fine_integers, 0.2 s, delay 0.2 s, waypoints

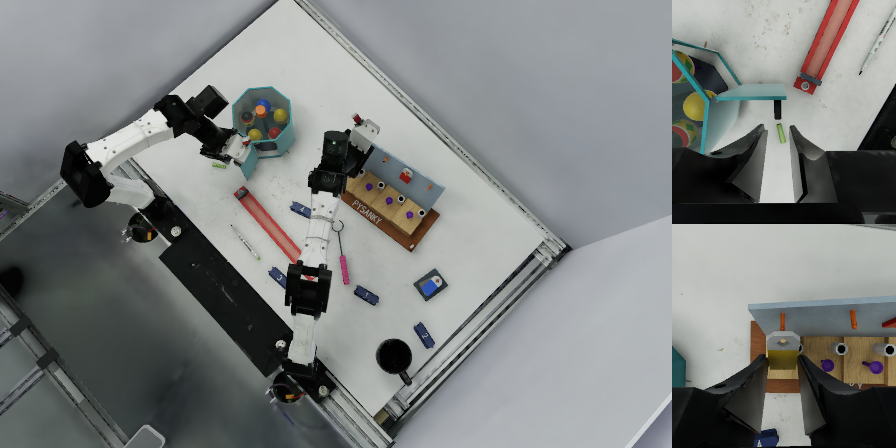R 493 -7 156, 75 12 -65, 13 -99 -3, 29. L 248 229 149, 17 -53 -83, -94 -34 3, 25. Camera 116 -321 1487, 15 16 -98, 72 -70 0
49292,-659,15624,-27829,-1634,-12678,2881,24824,22891,14897,22280,-15413,6526,2531

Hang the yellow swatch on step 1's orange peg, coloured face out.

50102,-428,15386,-27784,-1751,-13102,0,24774,22876,14893,22347,-15493,6520,2578
